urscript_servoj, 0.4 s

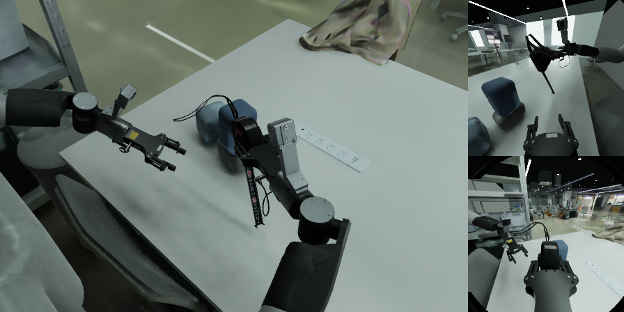R joints 33 35 -29 -83 41 13 50, 527 -28 269, 33 94 -9, 94 -33 -2, 42. L joints -29 69 56 -98 -55 -6 -36, 436 143 145, 40 -85 -34, -90 -43 0, 55. Camera 81 -425 853, 48 48 -73, 70 -71 0
servoj([0.5808, 0.6112, -0.5107, -1.4570, 0.7119, 0.2219, 0.8739]) # right
rq_move(103) # right
servoj([-0.5071, 1.1991, 0.9820, -1.7124, -0.9572, -0.0974, -0.6252]) # left
rq_move(57) # left

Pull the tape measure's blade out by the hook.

servoj([0.6706, 0.7286, -0.5566, -1.5296, 0.5966, 0.4709, 0.9339]) # right
rq_move(255) # right
rq_move(55) # left
